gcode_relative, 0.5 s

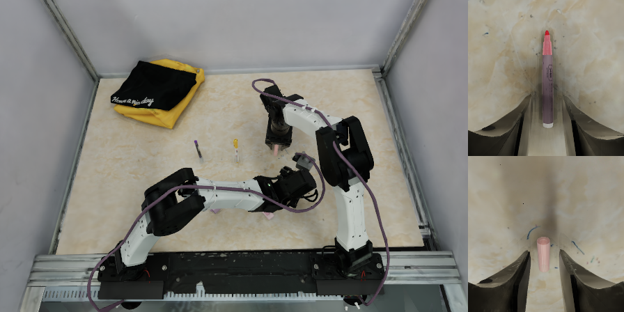R 397 -135 24, 27 -4 -96, -19 -98 -1, 29. L 228 -167 28, 60 -39 -70, -55 -84 0, 28. Camera -162 -26 962, 49 4 -87, 0 -100 -4

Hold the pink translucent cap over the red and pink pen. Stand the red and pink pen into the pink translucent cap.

T1 G91 G1 X-0.1 Y0.1 Z-0.5 A-0.1 B-0.1 C0.0 S21.6
T2 G91 G1 X0.4 Y-0.8 Z0.2 A0.0 B-0.2 C-0.1 S19.7
